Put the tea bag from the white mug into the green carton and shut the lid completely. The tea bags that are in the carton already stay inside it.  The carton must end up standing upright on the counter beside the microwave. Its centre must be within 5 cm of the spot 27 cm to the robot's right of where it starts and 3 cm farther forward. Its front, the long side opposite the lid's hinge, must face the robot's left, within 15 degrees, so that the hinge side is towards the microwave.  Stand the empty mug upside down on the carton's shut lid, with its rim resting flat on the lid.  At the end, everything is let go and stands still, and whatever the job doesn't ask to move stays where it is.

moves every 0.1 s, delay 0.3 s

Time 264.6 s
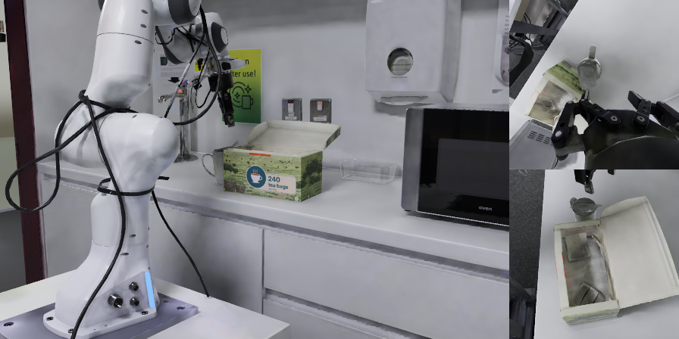C510 R483542647520598500487503599087e444460531

R495520486497505506500
R492523489498503505500
R493523490499502504500
R494521492500501504500
R495514493500501504500
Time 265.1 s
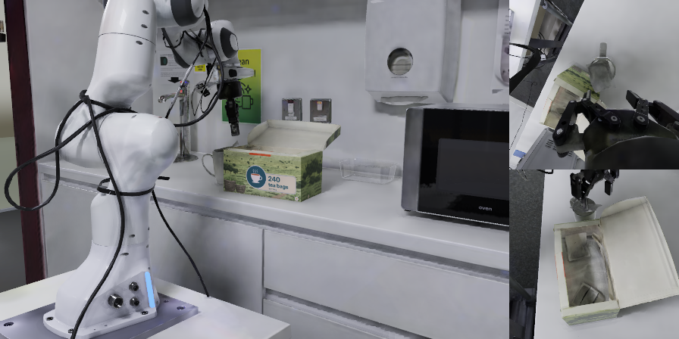C510 R486548640514598490501510599082e446461532

R495512494500501503500
R496510494501501503500
R496511494501501503500
R496512494501501503500
R496512494501501503500
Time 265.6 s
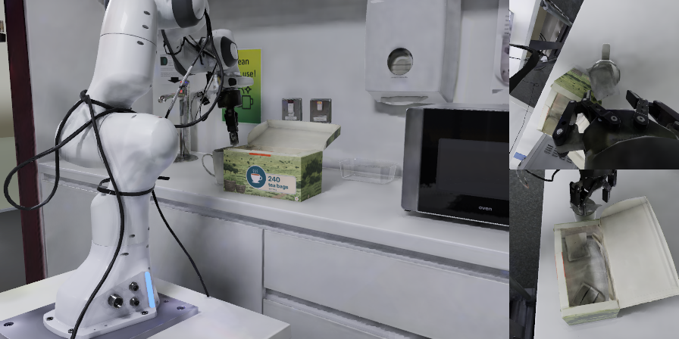C510 R485554639513598488502512599082e446462533

R496511494501501503500
R497508494501501503500
R497505494500501503500
R497503495500501503500
R497502495500501503500
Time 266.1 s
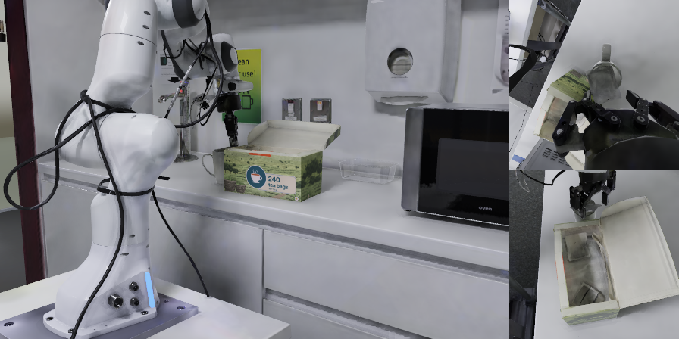C510 R485558638513599489502511599082e446462533

R497502495501501503500
R497502495501501503500
R497502496
R497500496
R497499497
R497498498
R497497498
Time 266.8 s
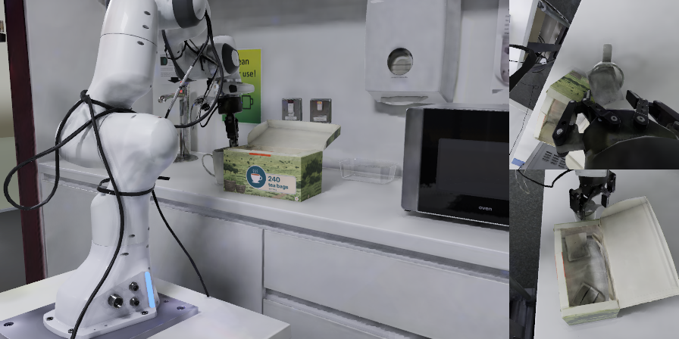C510 R485559638511599489503511599082e446462533

R498497498
R499498499
hold
hold
hold
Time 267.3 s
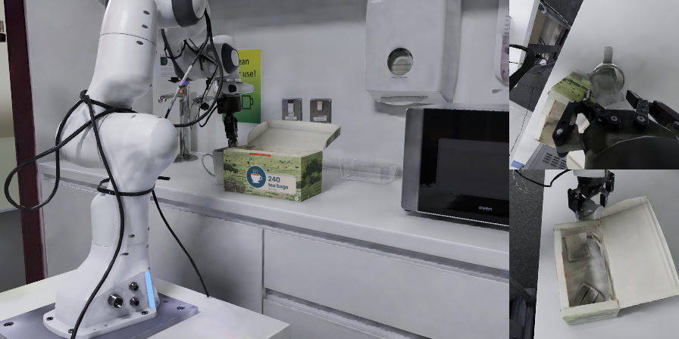C510 R484559637510599489503510599082e446461532

hold
hold
hold
R500501501499500500460
R500501501499500500460
R500501501499500500460
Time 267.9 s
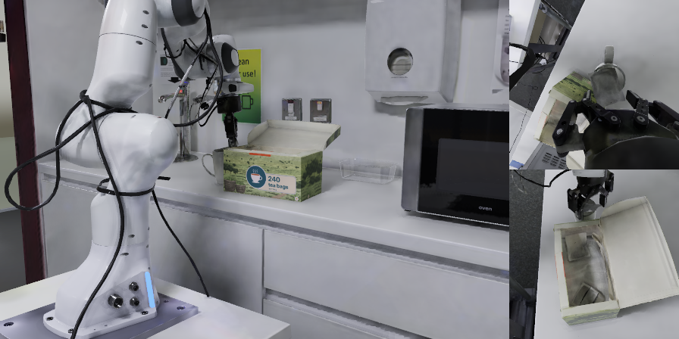C510 R484559637510599489502510599082e446461532

R500501501499500500460
R500501501499500500460
R500501501499500500460
R500502501499500500460
hold
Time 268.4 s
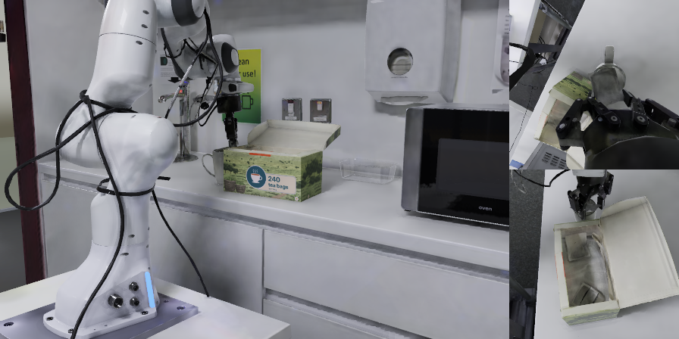C510 R484558637510599489502510599064e446461532

hold
hold
hold
hold
hold
hold
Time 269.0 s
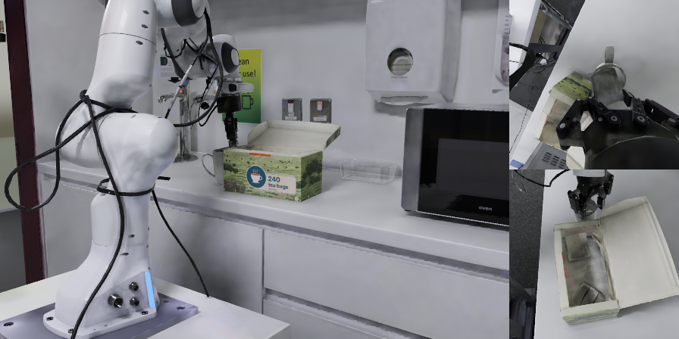C510 R484558637510599489502511599064e446461532

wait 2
R500495502
R500489502
R500489502
R500490502
R501491500
